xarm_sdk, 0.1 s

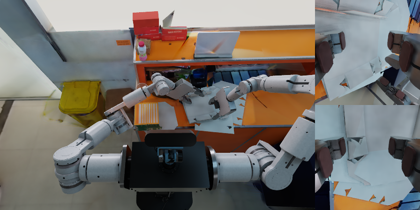R 455 -354 85, 20 8 -98, 97 13 20, 101. L 565 -242 80, 11 -65 -75, 14 -74 66, 102. Camera -125 28 1280, 47 2 -88, 0 -100 -2
right.set_servo_cartesian([455.1, -354.3, 85.4, 168.2, -2.7, 98.2])
right.set_gripper_position(848)
left.set_servo_cartesian([564.8, -241.6, 80.2, 138.8, 0.4, 10.2])
left.set_gripper_position(850)

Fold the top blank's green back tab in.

right.set_servo_cartesian([452.1, -353.3, 85.4, 167.7, -2.2, 98.2])
right.set_gripper_position(844)
left.set_servo_cartesian([568.4, -240.5, 80.2, 138.8, 0.1, 10.4])
